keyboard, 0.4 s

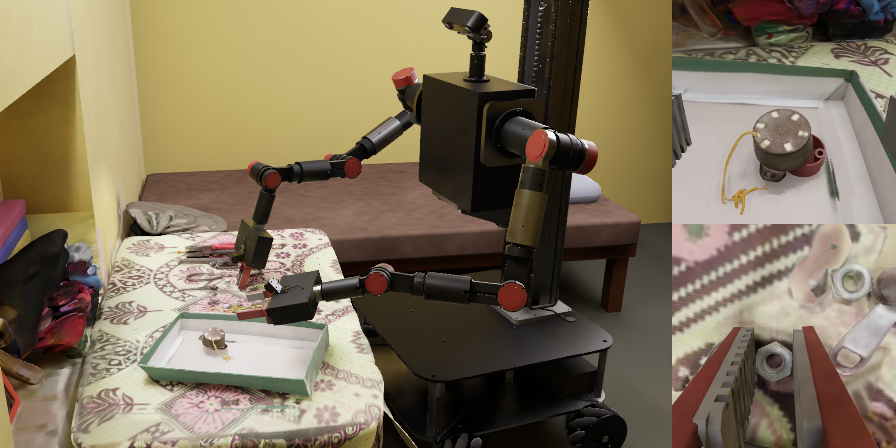R -253 839 1839, -29 95 -13, -41 -1 91, 13. L -193 732 1484, -95 26 16, 15 -8 99, 70. Camera 855, 0 34 94, 100 0 0

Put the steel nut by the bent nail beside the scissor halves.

R> a1 r9 s1 x13 L> d2 r1 l1
